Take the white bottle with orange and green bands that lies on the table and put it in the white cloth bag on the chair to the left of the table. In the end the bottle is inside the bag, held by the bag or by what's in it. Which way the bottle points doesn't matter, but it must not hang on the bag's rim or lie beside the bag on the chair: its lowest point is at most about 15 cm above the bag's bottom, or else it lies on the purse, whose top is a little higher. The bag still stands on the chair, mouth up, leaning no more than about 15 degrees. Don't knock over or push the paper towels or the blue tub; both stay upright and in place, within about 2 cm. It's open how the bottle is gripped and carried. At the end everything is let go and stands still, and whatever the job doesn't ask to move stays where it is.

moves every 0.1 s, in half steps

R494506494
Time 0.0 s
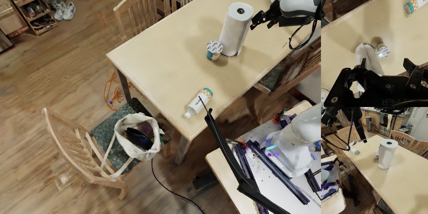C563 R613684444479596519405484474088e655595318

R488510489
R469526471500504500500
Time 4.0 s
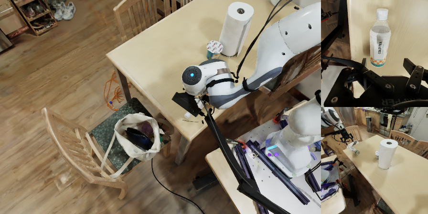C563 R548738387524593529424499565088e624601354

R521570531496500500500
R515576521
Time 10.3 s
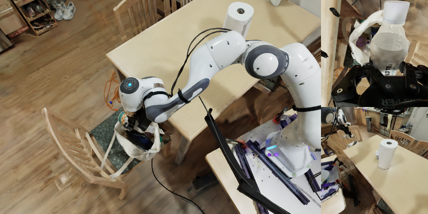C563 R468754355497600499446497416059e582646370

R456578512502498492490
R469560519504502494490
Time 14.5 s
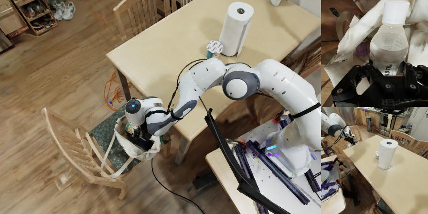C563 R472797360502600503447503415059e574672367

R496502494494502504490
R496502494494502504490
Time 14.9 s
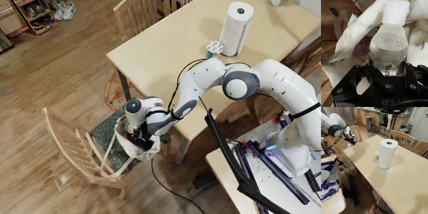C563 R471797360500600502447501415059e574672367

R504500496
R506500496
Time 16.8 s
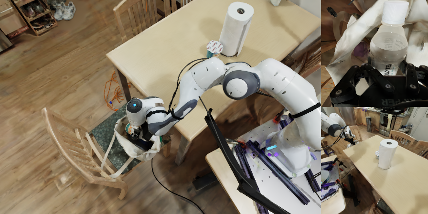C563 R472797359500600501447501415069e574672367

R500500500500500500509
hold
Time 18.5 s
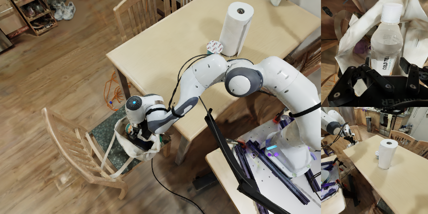C563 R470790360498600501447500415074e575667368

R510398496
R514382495
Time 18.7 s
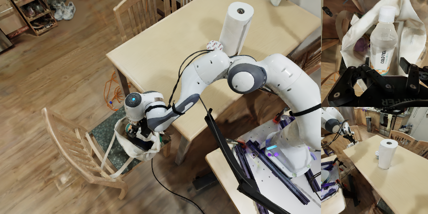C563 R470783360498600500447499415074e576662368

R516370497
R518374497
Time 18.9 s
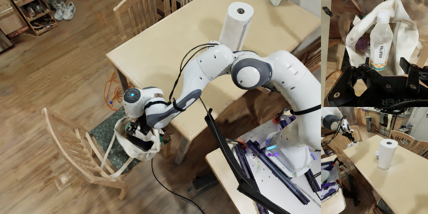C563 R469774360498600500446499416074e578656369

R518384497e526418495
R518414497e520438493
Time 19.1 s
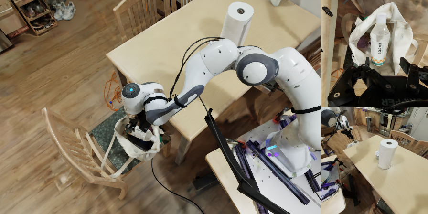C563 R469766360498600500446499416074e579651369

R518440497500498494500
R516468499500496494500
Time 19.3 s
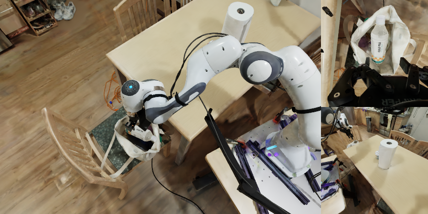C563 R470761360498600501446500416074e580647368

R512488500
R510496500
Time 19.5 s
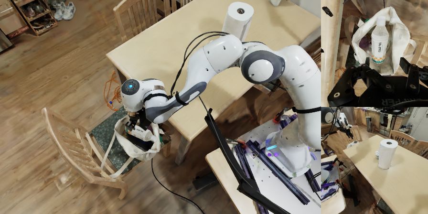C563 R471760360499600501446500416074e581646368

R508498500
R504496498
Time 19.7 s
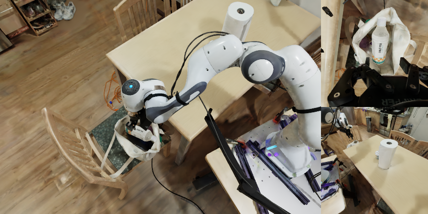C563 R471760360499600501446500416074e581646368

R502496498
R502494498
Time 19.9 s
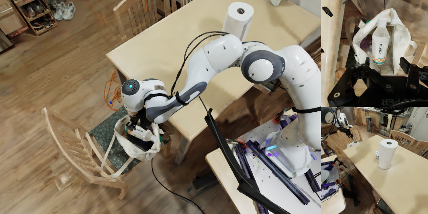C563 R472760360500600501447500415074e581646368

R498494498
R496496500
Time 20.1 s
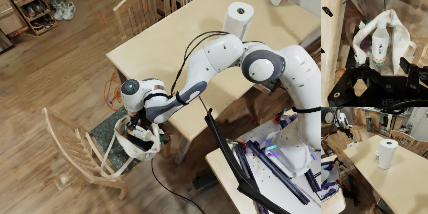C563 R472760359501600500447500415074e581646368

R496498502
R496500502
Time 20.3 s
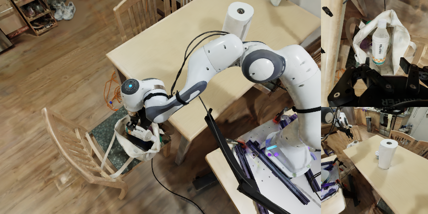C563 R472760359501600500447501415074e581646369

R496502500
R496502500
R496502498
R496502498
R498504498
R498504498
R498504498
R498504498
R498504498
R498504498
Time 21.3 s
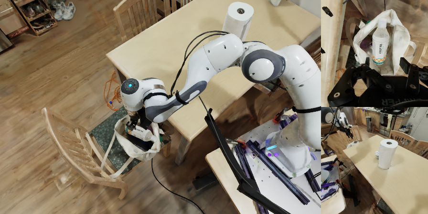C563 R472760360501600500447500415074e581646369

R498502498
hold
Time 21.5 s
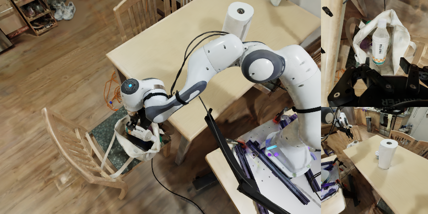C563 R472760360501600500447500415074e581646369

hold
hold
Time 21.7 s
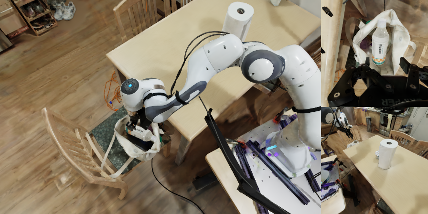C563 R472760359501600500447500415074e581646369

hold
hold
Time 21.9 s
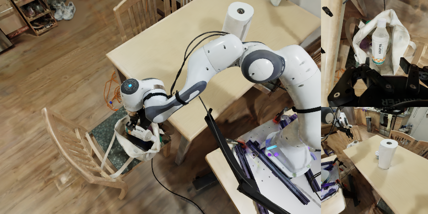C563 R472760359500600500447500415074e581646369

hold
hold
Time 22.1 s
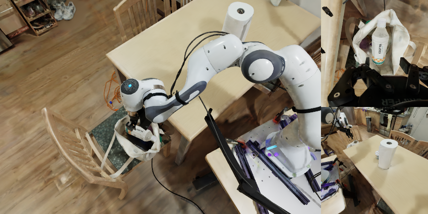C563 R472760359500600500447500415074e581646368

hold
hold
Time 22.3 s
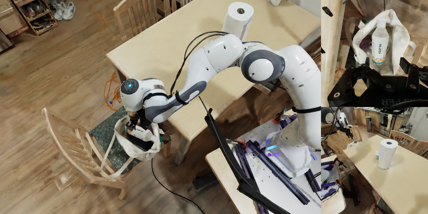C563 R472760359500600500447500415074e581646368

hold
hold
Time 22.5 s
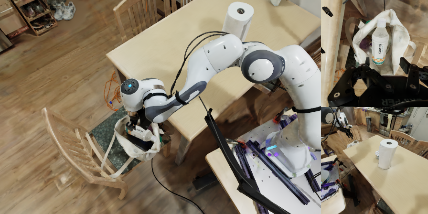C563 R472760359500600500447500415074e581646368

done
